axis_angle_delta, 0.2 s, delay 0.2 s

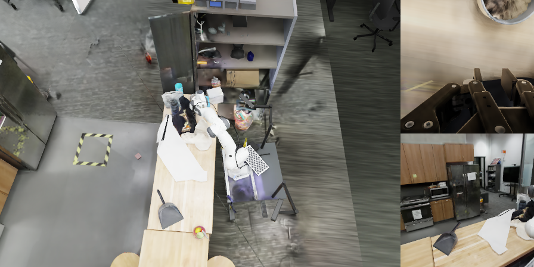R 261 -671 109, 0 8 -100, 0 100 8, 30. Camera 425 956 2787, -5 -46 -89, -99 11 -1

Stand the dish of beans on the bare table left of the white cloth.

position: -4.5 -0.3 -0.2; rotation: -0.86 0.50 -0.07 0.2; gripper: 3.0
